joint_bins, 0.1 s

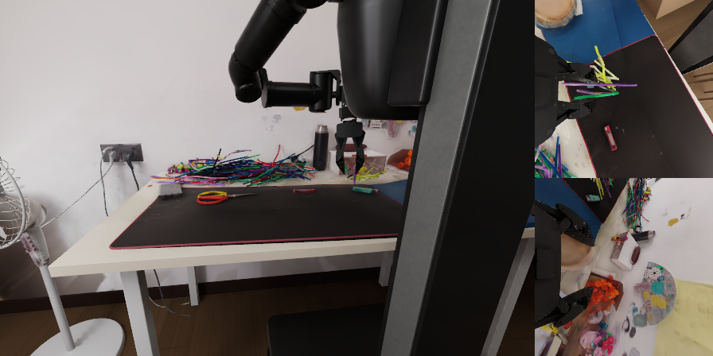R joints 32 -9 -59 -140 -1 42 77, 274 -446 238, 75 29 -59, 39 -92 4, 92. L joints -54 30 -85 -113 -35 -35 -86, 212 -6 87, -11 -6 -99, 46 88 -11, 32. Camera -512 370 291, 95 -12 -29, -13 -99 0

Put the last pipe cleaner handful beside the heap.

128 128 128 128 128 128 128 255 128 128 128 128 128 128 128 0
